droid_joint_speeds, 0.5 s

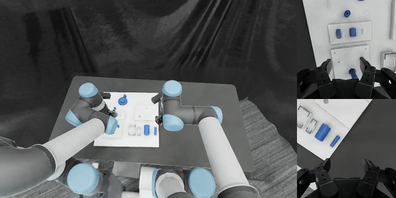R joints -179 -110 134 -115 -90 -37, 314 -110 165, 1 1 -100, 61 -79 0, 66. L joints -201 -99 142 -135 -97 -18, 346 226 87, 0 -13 -99, -7 -99 13, 58. Camera -114 -31 1032, 54 2 -84, 4 -100 0

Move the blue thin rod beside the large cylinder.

[0.18, 0.30, 0.13, -0.42, -0.02, -0.64, 0.22, 0.19, 0.18, -0.14, -0.05, -0.13, 1.74, 0.31]
